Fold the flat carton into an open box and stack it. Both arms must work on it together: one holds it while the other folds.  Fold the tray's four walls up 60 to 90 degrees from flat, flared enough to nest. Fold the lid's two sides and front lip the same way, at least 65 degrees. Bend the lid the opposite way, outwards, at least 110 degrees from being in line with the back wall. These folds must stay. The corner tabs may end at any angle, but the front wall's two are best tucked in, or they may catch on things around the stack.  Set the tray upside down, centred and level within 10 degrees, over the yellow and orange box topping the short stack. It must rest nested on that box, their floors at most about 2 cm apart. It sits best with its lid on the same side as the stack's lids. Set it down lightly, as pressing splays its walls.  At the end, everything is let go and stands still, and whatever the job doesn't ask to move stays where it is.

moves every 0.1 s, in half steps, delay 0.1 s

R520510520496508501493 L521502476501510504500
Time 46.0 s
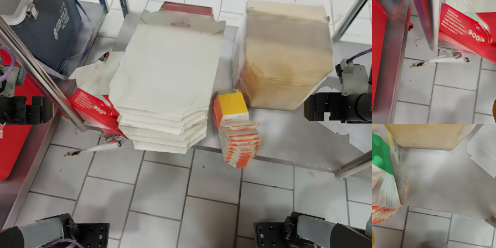C564 R584638329498589545600503498093 L401638333495588548600506499093

R541520541490516500493 L542506451502520509500
R576536570485528501485 L575514423507544514500
R598544591485536501489 L595510405516560520500
R612548594488540498483 L609522422518580520493
R615548590491540496488 L615534447516590522493
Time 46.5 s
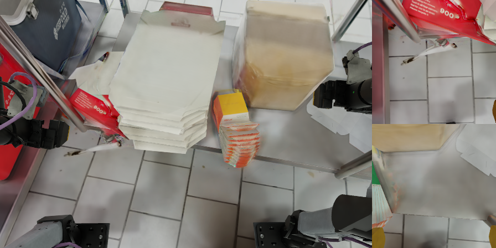C564 R597647342502594535598505483071 L418642317505587550594512469090

R610546581495538497483 L618546479514596521493
R608544573497536495488 L622550494515598519500
R604546564498534498483 L629546499519600516495
R602550559498534498488 L637538499524600513500
R599554556500534500483 L647534499528598512500
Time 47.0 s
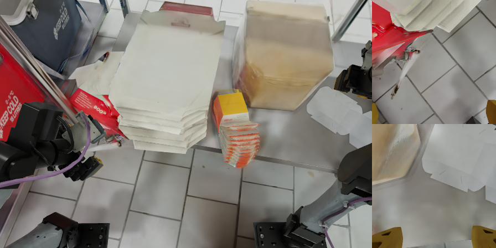C564 R617658356508595529592504462043 L444655308526587542553523418081

R595558554500534500489 L653536498529596510500
R588562548500532500483 L656534496533588507494
R582564547500530500488 L658530497538582504494
R577568544500526500483 L660524497543576500494
R573570545498524498489 L663520500547570497500
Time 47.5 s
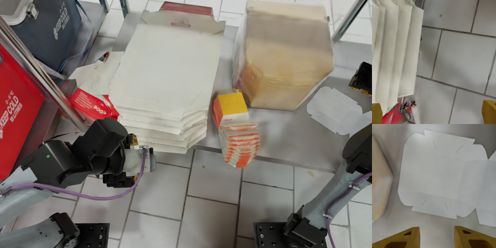C564 R633672367511596527584506446016 L473666300543585530494536407074

R567574542497522495484 L667518503553564492500
R565578542497520495489 L668516505557562489500
R562582537497518493500 L671512512564558486500
R562584537497516493500 L675506514569556483500
R562586535498516491500 L676502517575556480500
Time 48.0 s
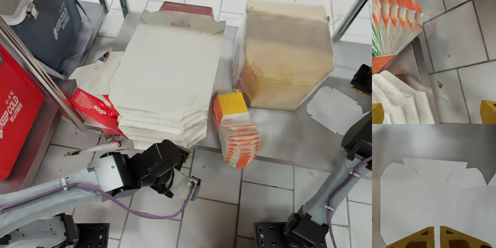C564 R644688375514596524578504438000 L502676296557576532458560432073

R562586537500514492500 L678496517580556477500
R552574527500512492500 L656482517576546476500
R545562521500510492500 L633468516568536475500
R533536511499508494500 L593450516550522475500
R523516507501508494500 L562440518533512476500
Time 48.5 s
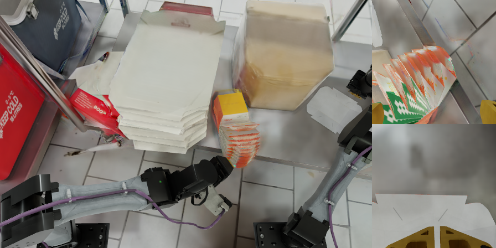C564 R651701381517596523575502434000 L525686296570561537446579472073

R516508501499506496500 L540440516520504480500
R513508496499506496500 L532448513514502482500
R513508496498506498500 L526456511509500485500
R511510494496506497500 L523460509509500487500
R508510491 L519468508506500489500
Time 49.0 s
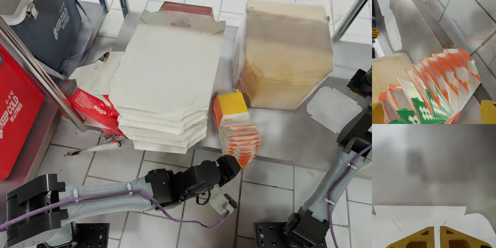C564 R652701382519595525574502433000 L529681298575554539450584479073

R505510493 L511484504503500495500
R503508496 L504496501
R500510498
R498508498 L500506498
L500506498
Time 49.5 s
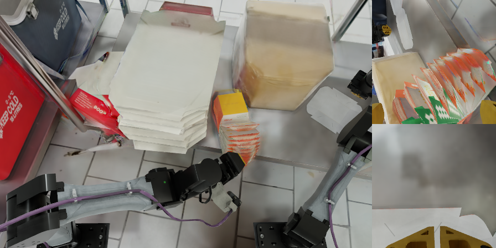C564 R653703381520595523573501432000 L530678298576551540453586480073

R498496500 L500504498
hold
R498496500
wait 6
R509506504505498497500
R520516510509498494500
R532520515515498489500
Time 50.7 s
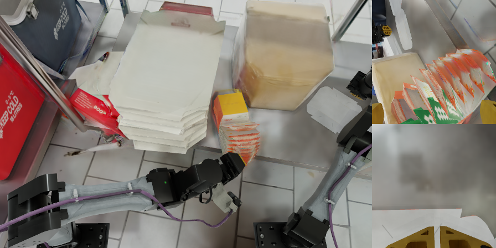C564 R653707380519596521573500432000 L530679298576551540453586481073

R542500527522498482500
R538474532524498482500
R533476529520496484500
R522486521515496487500
R515490515510496490500
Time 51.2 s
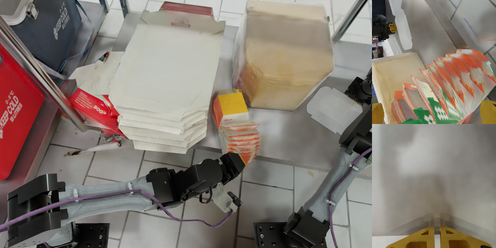C564 R657712382524593527572502431000 L530679298576551540453586481073

R512494511507496493500
R509498508505496495500
R507504505503496495500
R505510505503496495500
R504516501
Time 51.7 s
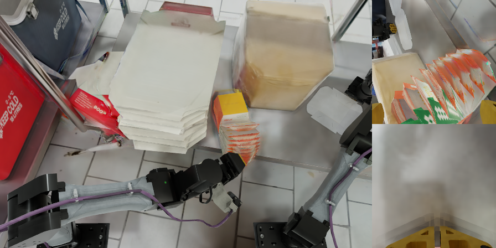C564 R658712383526592530572502431000 L530679298576551540453586481073

R502516498
R500516498
R499516496
R499516494496496501500
R497516493496496501500
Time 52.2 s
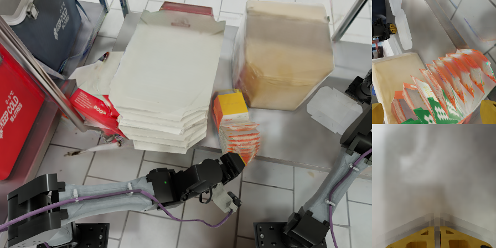C564 R659712384527591531572502431000 L530679298576551540453586481073

R497516493496496501500
R497516493
R497516493
R497516493
R497516493
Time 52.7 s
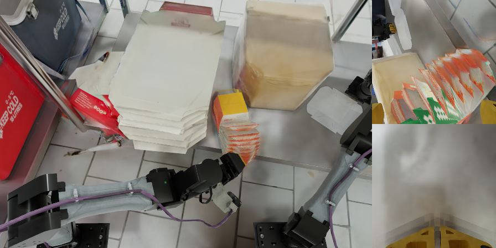C564 R659712384527591532574501432000 L530679298576551540452586480073

R497516493
R497516493
R497516493
R492514488495500505500
R487512483490500508500
R482512478488500510500
R479512473487500512500
R478512469485498513500
R473512462483498515500
R473512462483498515500
R470512457482498517500
R467512453480496516500
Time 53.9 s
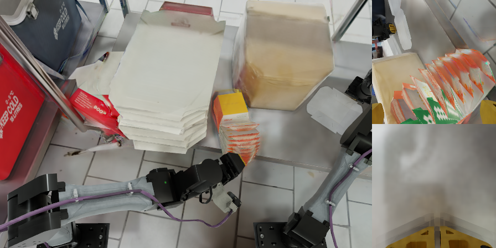C564 R659712384527591532574501433000 L530679298576551540452586480073

R467512453480498518500
R465512450482496517500
R463512450484496517500
R465510452485496515500
R469512463487498516500
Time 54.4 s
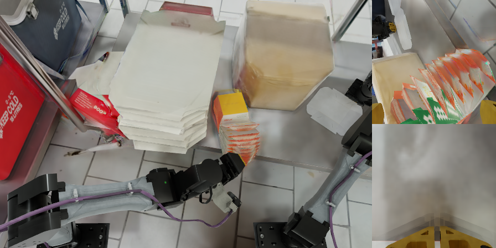C564 R657712380525592529575500434000 L530679298576551540452586480073

R473512470487498514500
R473512472489498514500
R473510472489498514500
R473510472489498514500
R475510473487500512500
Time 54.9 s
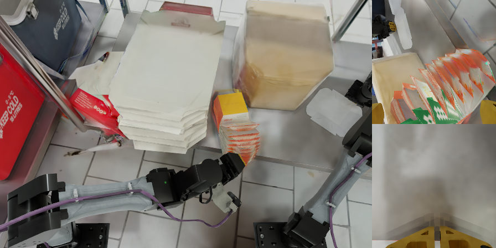C564 R657712380525592529575500434000 L530679298576551540452586480073

R476510475487500512500
R478510475488500510500
R480510480490500510500
R483510484492500509500
R486510487493500507500
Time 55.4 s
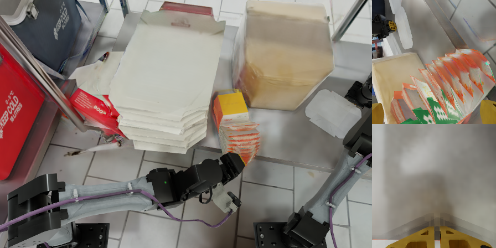C564 R656712378522594527576501434000 L530679298576551540452586480073

R488510489493500505500
R490508490495500505500
R489508492495500505500
R491508494
R493508496
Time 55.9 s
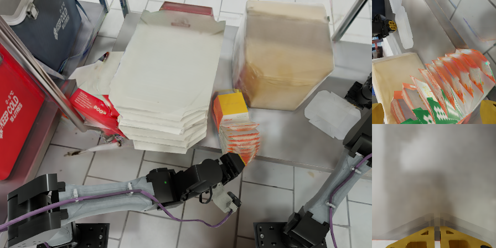C564 R655712377521594525576501435000 L530679298576551540452586480073

R495508497
R496508499
R496508499
R496508499
R496508499
R498508502
R496508501
R498508502
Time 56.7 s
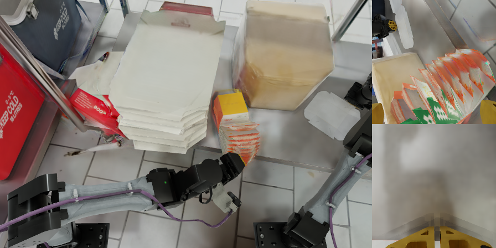C564 R654712376520595524576501435000 L530679298576551540452586480073

R500508502
R499508504
R499508504
R501508504
R496510497
R493510493500498500500
R489510485
R485510481500496500500
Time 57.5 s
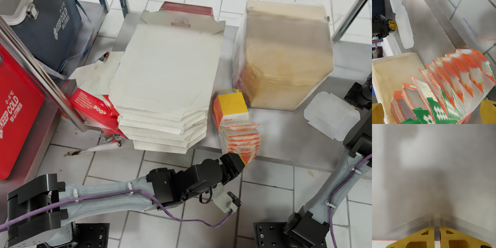C564 R653712375520595524576501435000 L530679298576551540452586480073

R486510479500494500500
R489510482500494498500
R491510482502492498500
R491510482502494498500
R492510480500494498500
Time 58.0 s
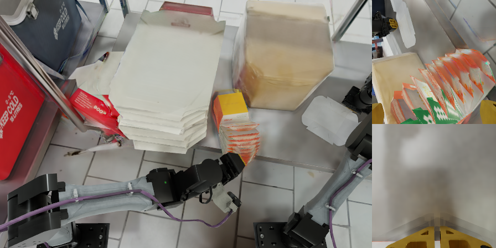C564 R650712371519595525577501437000 L530679298576551540452586480073

R492510480500494498500
R497510485
R497510485
R497510483500494498500
R496510481
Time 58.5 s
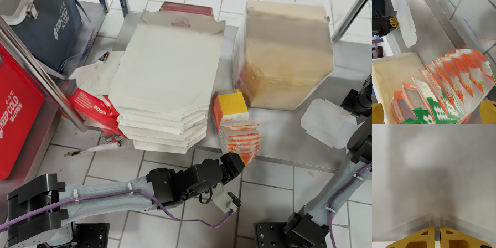C564 R649712369519595526579501438000 L530679298576551540452586480073

R496510479
R496510481
R498510481498496500500
R499510484
R500508488
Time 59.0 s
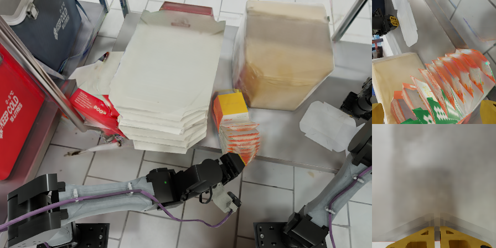C564 R647712367518595526580502440000 L530679298576551540452586480073

R500508488
R502510488
R502510488
R502508488
R502508488
R502510488
R500510488
R502508488
R502508488
R502508488
R502508488
R505484493
R507458497
R511446494498524498500
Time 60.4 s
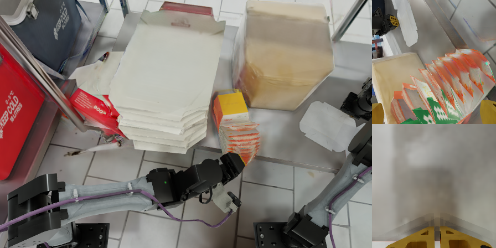C564 R646712365515596524580502440000 L530679298576551540452586480073

R522434504505550493500
R537426520515578487500
R548422524518598479500
R551426529519608475500
R551436531520614473500
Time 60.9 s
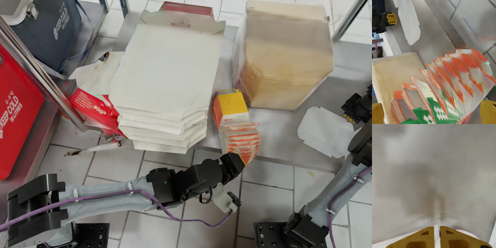C564 R645708360516598510550500414000 L530679298576551540452586480073

R551450529518618473500
R549460522517620475500
R545464519515606475500
R542462516515594475500
R539460520515564475500
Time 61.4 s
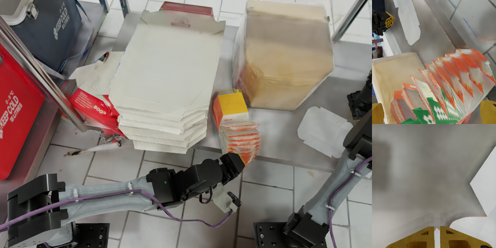C564 R648706360521598495488497401000 L530679298576551540452586480073

R534460523515540475500
R533462527515520475500
R534462533515512475500
R535462538515506475500
R535462540515504475500
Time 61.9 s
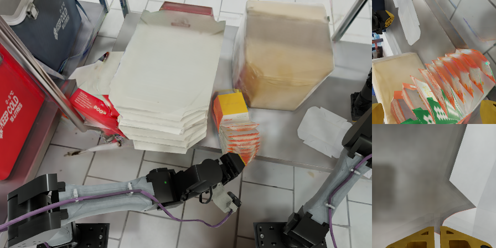C564 R649706358522597490472497404000 L530679298576551540452586480073

R533468537515502476500
R526476532514502482500
R522484525513500488500
R518486520510500492500
R511488515509500494500
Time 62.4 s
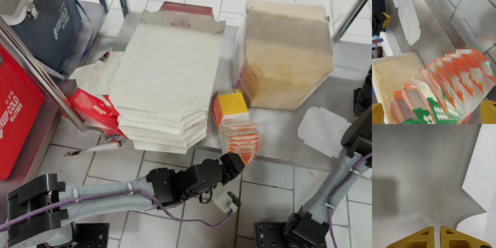C564 R652703362530595494471503404000 L530679298576551540452586480073

R508490510507500497500
R502496502
R498496498
R498496498
R498496498
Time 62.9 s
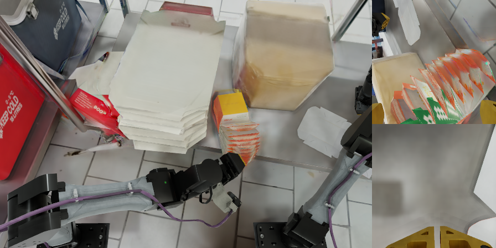C564 R653702363532595496471506404000 L530679298576551540452586480073

R498496498
R496496497
R496496497
R496496497
R496496497
R496498499
R486510489500508500500
R478524479502516500500
R482520480502516500500
R487516493507518495500
R490510500509518494500
R489506502509516494500
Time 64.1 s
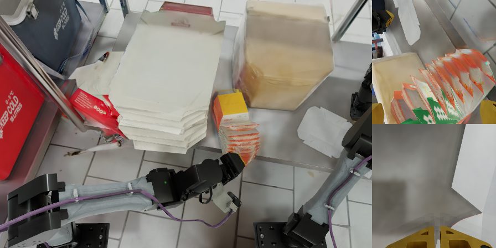C564 R650707358529595492463503407000 L530679298576551540452586480073

R495510507507510493500
R502512513507506493500
R502512511505504495500
R502512509503502495500
R501516506
